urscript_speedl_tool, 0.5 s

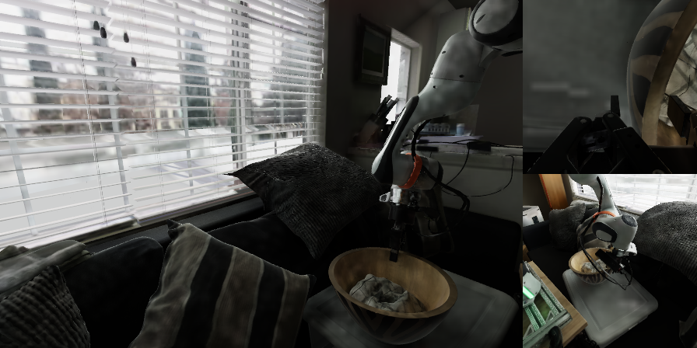R 416 445 741, -24 93 -27, -56 -36 -74, 50. Camera 732, -1 21 98, 100 3 0

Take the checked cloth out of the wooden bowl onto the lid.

speedl(in_tool([0.000, 0.000, 0.000, 0.00, 0.00, 0.00]), a=5)
rq_move(110)
